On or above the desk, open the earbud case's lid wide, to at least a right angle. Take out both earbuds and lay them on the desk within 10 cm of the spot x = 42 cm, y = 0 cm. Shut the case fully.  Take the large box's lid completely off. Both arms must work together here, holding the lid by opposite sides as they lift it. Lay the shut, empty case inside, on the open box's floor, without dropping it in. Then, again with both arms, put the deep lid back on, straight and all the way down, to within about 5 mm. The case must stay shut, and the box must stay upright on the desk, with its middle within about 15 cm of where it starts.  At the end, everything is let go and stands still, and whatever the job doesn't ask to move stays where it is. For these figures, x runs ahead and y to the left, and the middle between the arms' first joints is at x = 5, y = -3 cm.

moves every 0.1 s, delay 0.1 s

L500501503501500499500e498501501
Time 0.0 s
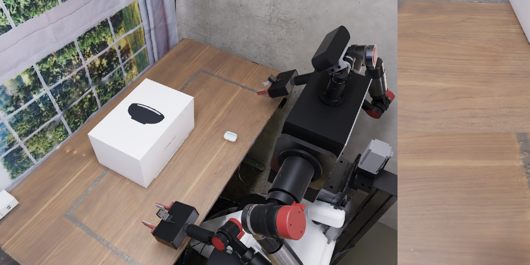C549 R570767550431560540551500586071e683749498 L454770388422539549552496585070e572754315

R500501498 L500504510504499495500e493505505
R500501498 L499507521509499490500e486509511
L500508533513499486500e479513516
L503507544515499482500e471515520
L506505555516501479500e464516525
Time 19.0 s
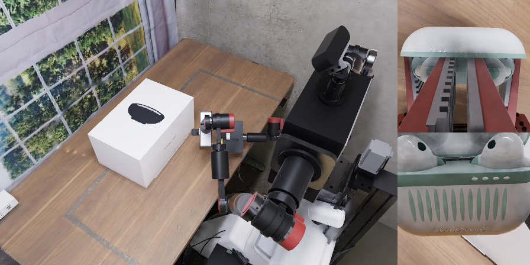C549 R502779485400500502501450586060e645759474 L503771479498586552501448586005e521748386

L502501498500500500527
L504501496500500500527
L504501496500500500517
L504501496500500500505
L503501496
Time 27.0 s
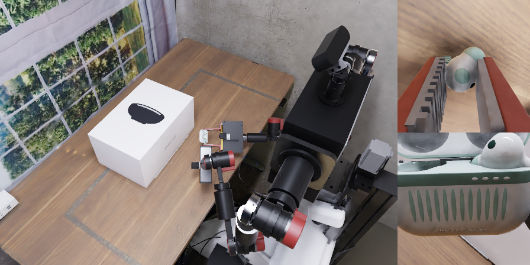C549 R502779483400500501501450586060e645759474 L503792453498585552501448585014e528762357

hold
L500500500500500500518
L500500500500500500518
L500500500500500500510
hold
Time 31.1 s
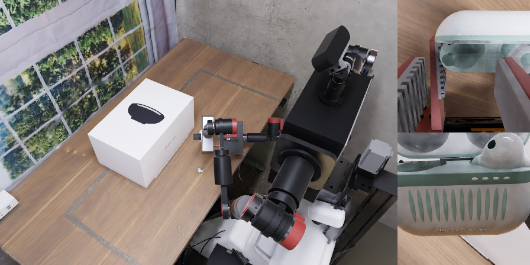C549 R502779483400500501501450586060e645759474 L505772475497586551501449586032e523751383

L500495509
L500496508
L500496507
L500496507
L500496506
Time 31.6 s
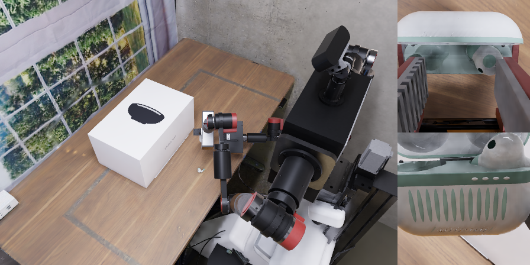C549 R502779483400500501501450586060e645759474 L505770479497586551501449586032e523748387

L500497505
L500498505
L500498504
L500498504
L500498503e492497501
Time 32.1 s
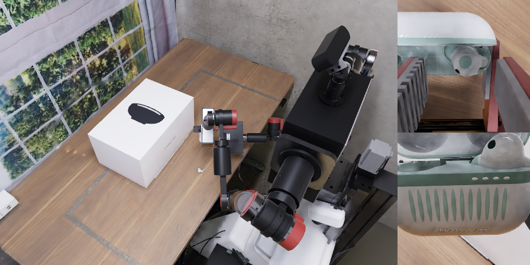C549 R502779483400500501501450586060e645759474 L505769482497586551501449586032e522747389

L500501502e492498499
L499503502
L500503502
L500504502
L500504503
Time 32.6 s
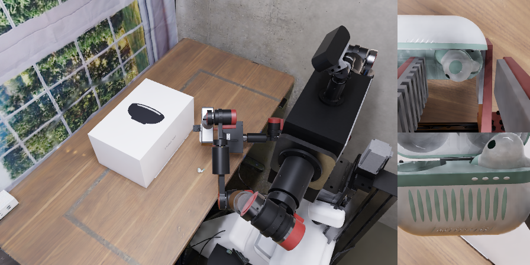C549 R502779483400500501501450586060e645759474 L504769483497586552501448586032e520746389

L500504503
L500504502
L500503501
hold
hold
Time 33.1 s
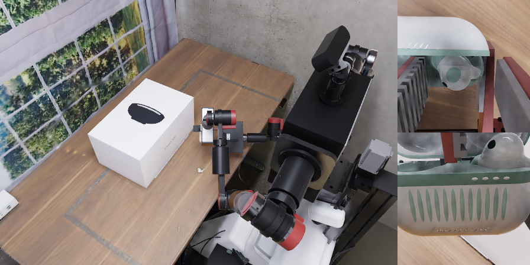C549 R502779483400500501501450586060e645759474 L504771484498585552501448586032e521746389

hold
hold
L500501500
L500502500
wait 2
L500500500500500500495
L500500500500500500495
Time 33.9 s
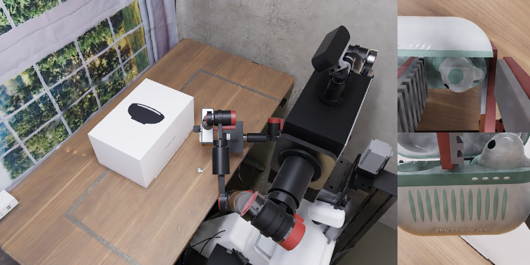C549 R502779483400500501501450586060e645759474 L504772484498585552501448586031e521747389

L500500500500500500493
L500500500500500500493
L500501500500500500493
L500500500500500500493
L500500500500500500493
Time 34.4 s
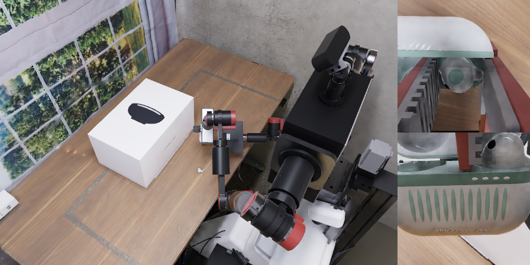C549 R502779483400500501501450586060e645759474 L504772484498585552500448585021e521747388

L500500500500500500493
L500500500500500500494
L500500500500500500495
L500500500500500500495
L500500500500500500495
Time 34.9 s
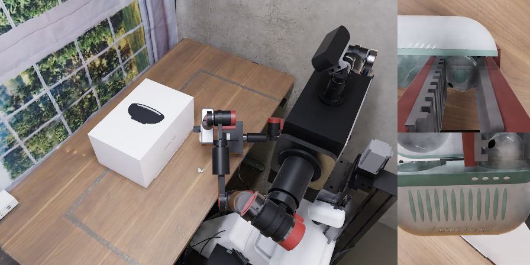C549 R502779484400500501501450586060e645759474 L504772484498586552500448586014e521747388

L500498498500500500506
L500495497
L500495497
L500495497
L500492495
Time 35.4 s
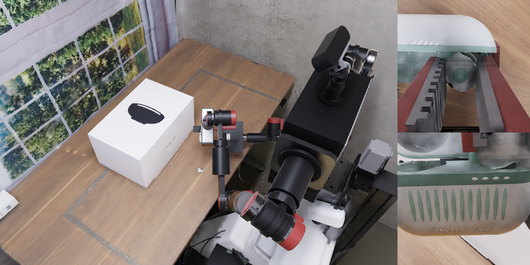C549 R502779484400500501501449586060e645759474 L504771483498586551501449586014e521747388

L500489493
L500494496
L500494497
L500490494
L500493496
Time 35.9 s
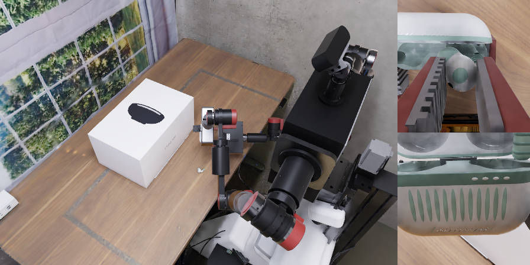C549 R502779484400500501501449586060e645759474 L504767480497586551501449586014e520746389

L500498499
hold
hold
L500503495
L500506490
L500507487
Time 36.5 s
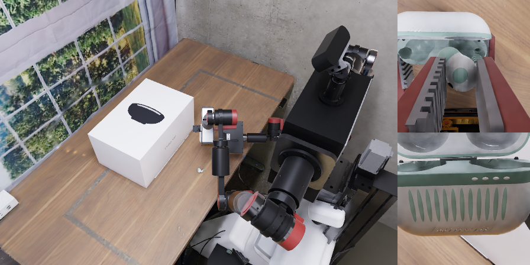C549 R502779484400500501501449586060e645759474 L504766478498586552501448586014e520747388

L500507487
L499507488
L499507488
L500505491
L500505491
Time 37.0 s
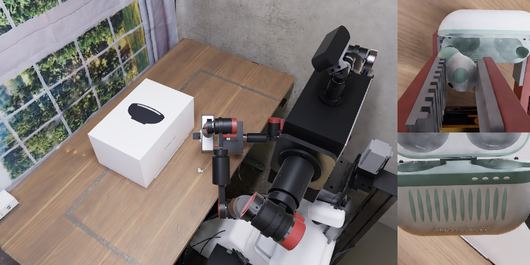C549 R502779484400500501501449586060e645759474 L504769472498586552500448586014e521751383

L499507490
L500508489
L500508488
L499508488
L499507490
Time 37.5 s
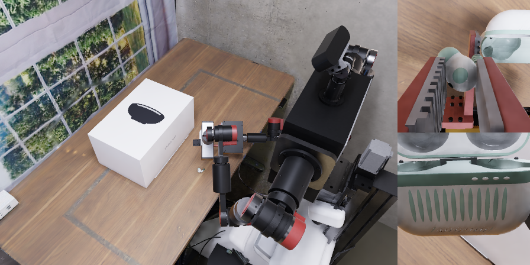C549 R502779484400500501501449586060e645759474 L504772467498586551500449586014e521754377

L500509494
L500513496e508505493
L500514496e508505493
L501514497
L500508498
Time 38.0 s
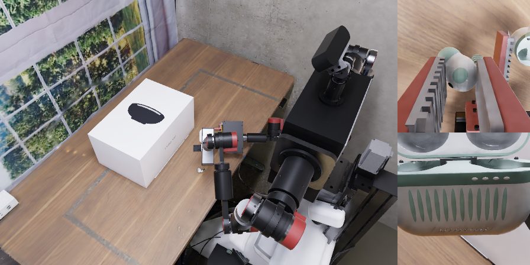C549 R502779484400500501501449586060e645759474 L505778464498585552501448585014e524757372

L500508499
L500512499
L500514499
L500514499
L500509500
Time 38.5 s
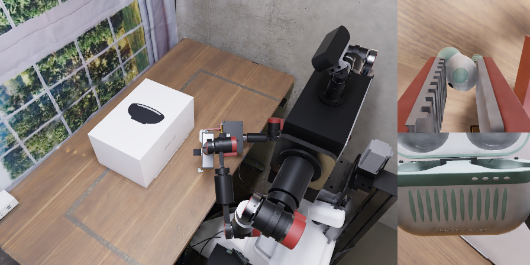C549 R502779484400500501501449586060e645759474 L505783463498585552501448585014e525759369

L500510500
L500513499
L500514499
L500513500
L500507499
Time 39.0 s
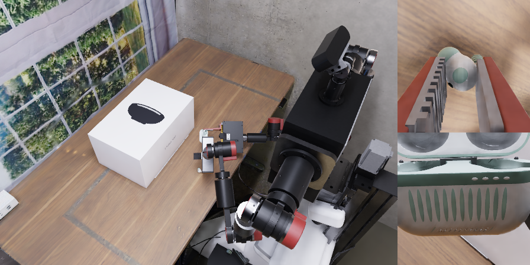C549 R502779484400500501501449586060e645759474 L505790463498585552501448585014e526760366

L500506499
L500508500
L500508500
L500507500
L500504500
